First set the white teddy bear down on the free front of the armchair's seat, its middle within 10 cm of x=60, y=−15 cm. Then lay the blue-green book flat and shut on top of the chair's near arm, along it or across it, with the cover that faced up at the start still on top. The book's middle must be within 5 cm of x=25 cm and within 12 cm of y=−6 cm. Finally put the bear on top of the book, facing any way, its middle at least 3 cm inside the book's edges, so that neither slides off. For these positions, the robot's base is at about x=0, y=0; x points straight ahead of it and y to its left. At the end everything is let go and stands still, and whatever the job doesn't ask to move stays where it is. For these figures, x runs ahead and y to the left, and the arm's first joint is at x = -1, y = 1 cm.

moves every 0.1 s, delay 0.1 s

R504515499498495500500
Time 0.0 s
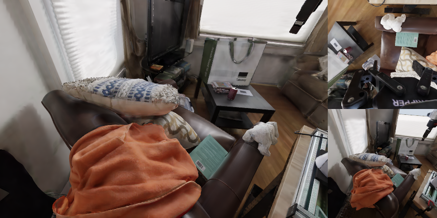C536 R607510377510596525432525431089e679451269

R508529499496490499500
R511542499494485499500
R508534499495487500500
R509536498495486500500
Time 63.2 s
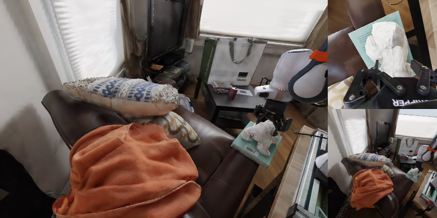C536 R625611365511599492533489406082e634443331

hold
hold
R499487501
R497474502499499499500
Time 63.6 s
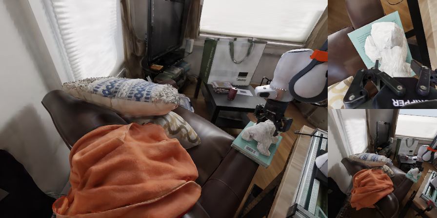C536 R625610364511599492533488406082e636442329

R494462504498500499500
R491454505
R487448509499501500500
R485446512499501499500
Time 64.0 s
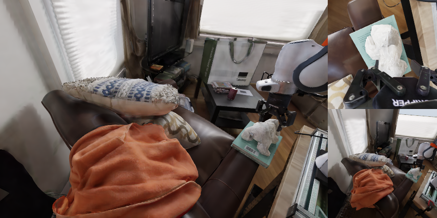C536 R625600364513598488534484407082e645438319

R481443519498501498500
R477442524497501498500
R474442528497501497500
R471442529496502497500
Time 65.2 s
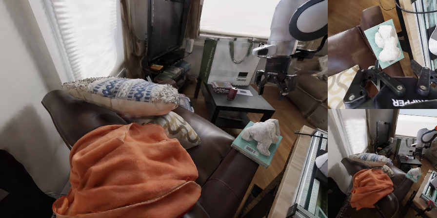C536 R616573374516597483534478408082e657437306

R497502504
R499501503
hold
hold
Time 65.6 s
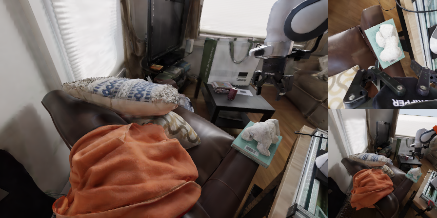C536 R615573375517597482533477408082e655437308

hold
hold
hold
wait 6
R501500498
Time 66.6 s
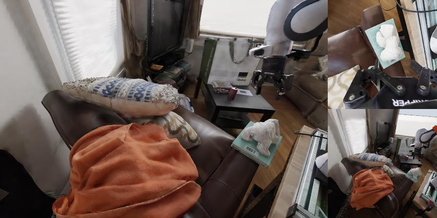C536 R615573375517597482533477408082e655437308

R502501498
R502501498
R502501499
hold
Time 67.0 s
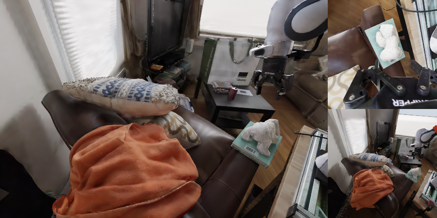C536 R615573375517597482533477408082e655437307

hold
hold
hold
hold
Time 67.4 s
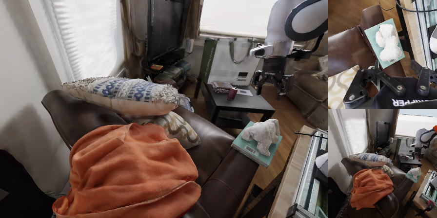C536 R615573375517597482533477408082e656437307

hold
hold
hold
hold
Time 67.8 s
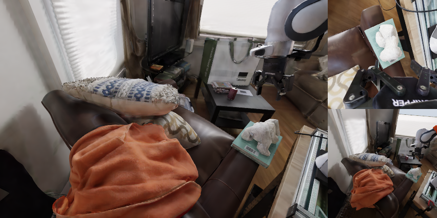C536 R615573375517597482533477408082e656437307

hold
hold
hold
hold
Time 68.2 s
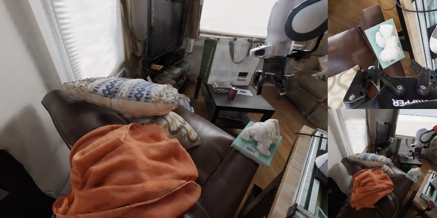C536 R615573375517597482533477408082e656437307

done
